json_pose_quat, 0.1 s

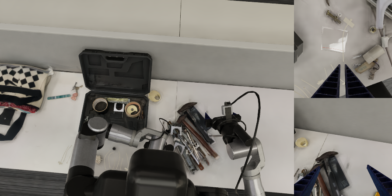R 427 -319 204, 75 22 -62, 26 -97 -3, 103. L 220 -32 45, 5 -2 -100, -49 -87 -1, 12. Camera 49 2 1355, 35 2 -94, 8 -100 1
{"right": {"position": [0.427, -0.319, 0.204], "rotation": [0.071, -0.893, -0.111, -0.429], "gripper": 0.103}, "left": {"position": [0.220, -0.032, 0.045], "rotation": [0.004, 0.967, -0.252, 0.027], "gripper": 0.012}}

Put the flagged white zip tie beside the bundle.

{"left": {"position": [0.220, -0.032, 0.040], "rotation": [0.003, 0.967, -0.253, 0.026]}}
